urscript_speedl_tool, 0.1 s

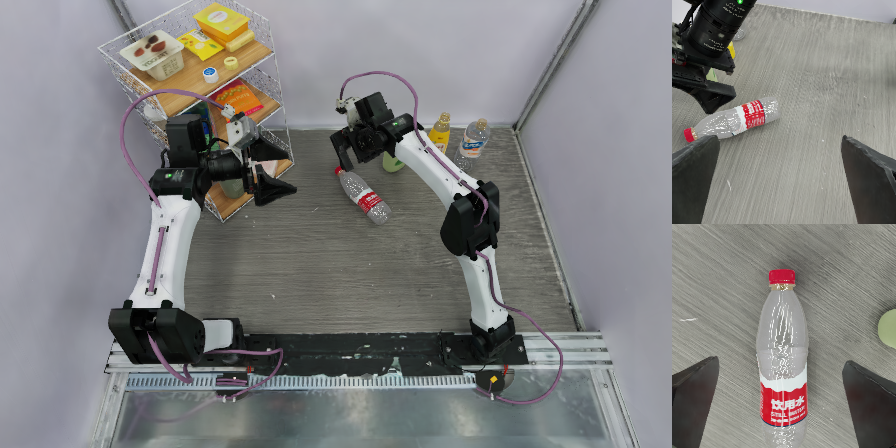R 45 785 663, -38 76 53, 81 0 59, 87. L -110 596 470, 96 13 25, 26 0 -97, 86. Camera 959, -1 87 50, 100 1 0

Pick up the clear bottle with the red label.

speedl(in_tool([-0.189, -0.001, 0.031, 0.01, -0.86, -0.02]), a=5) # right
rq_move(1) # right
speedl(in_tool([0.000, 0.000, 0.000, 0.00, 0.00, 0.00]), a=5) # left
rq_move(1) # left
